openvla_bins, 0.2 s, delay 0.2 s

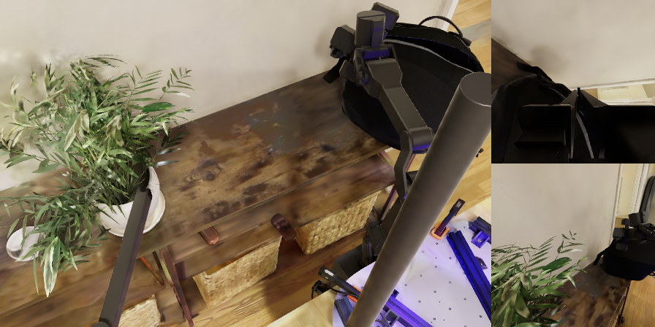R 303 -318 1122, 24 -57 79, 31 -73 -61, 3. Camera 1060, -1 -58 -81

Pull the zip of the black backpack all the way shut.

123 130 145 126 139 111 0
